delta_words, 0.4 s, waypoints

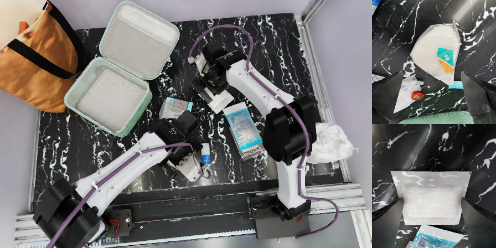R 109 753 301, -15 98 16, 73 0 68, 85. L -44 713 68, 17 97 -20, -70 -2 -71, 87. Camera 768, 0 97 23, 100 0 0

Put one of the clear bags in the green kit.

R right 2 up 41 near 1 tipnear 1 close 7 L right 0 open 1
